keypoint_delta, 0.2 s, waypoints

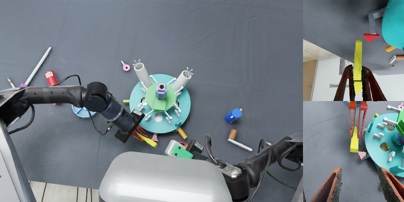R 64 839 70, -59 70 39, 51 -5 86, 41. L -27 906 123, 54 75 -38, 59 -2 81, 9. Camera 1027, 0 96 26, 100 0 0

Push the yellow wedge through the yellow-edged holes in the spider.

R500499501498500496503501503 L503498497497499491508498506
